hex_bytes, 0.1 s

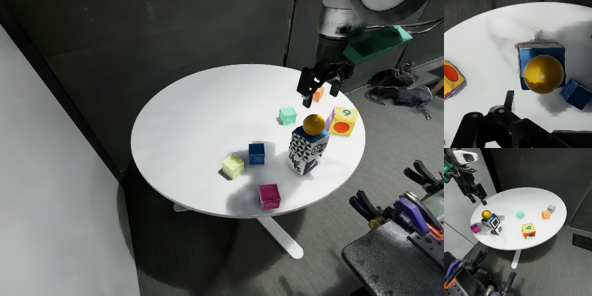R 227 336 477, 0 100 0, -89 0 -45, 84. Camera 602, -6 71 70, 100 8 0

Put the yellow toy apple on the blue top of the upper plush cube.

done
